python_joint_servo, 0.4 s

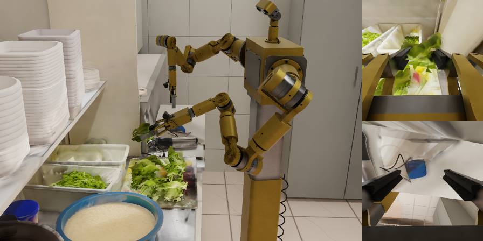R joints -54 34 89 -113 74 136 44, 364 -462 89, -1 1 -100, 0 -100 -1, 91. L joints 53 93 -27 -104 30 100 -61, 545 150 164, 89 -11 -43, -12 -99 0, 49. Camera 556 1836 842, -10 -93 -34, -99 10 0
right.servo_j([-0.942, 0.598, 1.547, -1.974, 1.294, 2.369, 0.767])
right.gripper.move(0.091)
left.servo_j([0.932, 1.615, -0.467, -1.824, 0.516, 1.747, -1.060])
left.gripper.move(0.049)

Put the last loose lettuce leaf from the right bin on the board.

left.servo_j([0.974, 1.614, -0.433, -1.814, 0.551, 1.732, -1.096])
